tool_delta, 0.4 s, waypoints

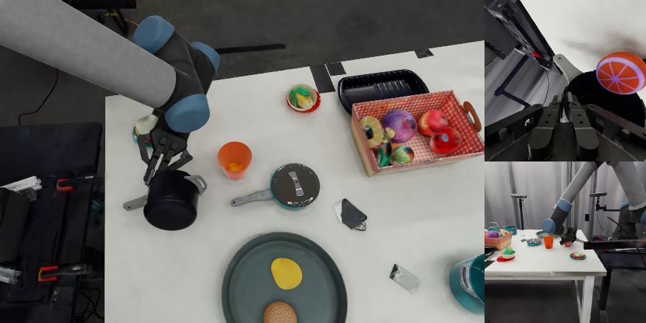R -193 610 272, -38 35 -86, 83 54 -14, 6. Camera 708, 0 89 45, 100 0 0

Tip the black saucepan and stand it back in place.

R502502497503493503494
